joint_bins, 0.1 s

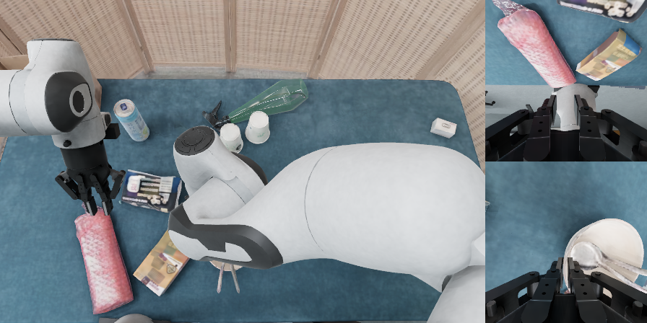R joints 0 15 43 -140 -7 137 70, 287 59 66, -24 -10 -97, -88 -40 26, 5. L joints 0 -4 8 -139 4 95 -42, 289 310 191, -64 -5 -77, 7 -100 0, 23. Camera 148 10 848, 37 0 -93, 5 -100 1

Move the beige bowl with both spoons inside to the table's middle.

128 129 127 128 126 129 129 0 128 128 128 128 128 128 128 70
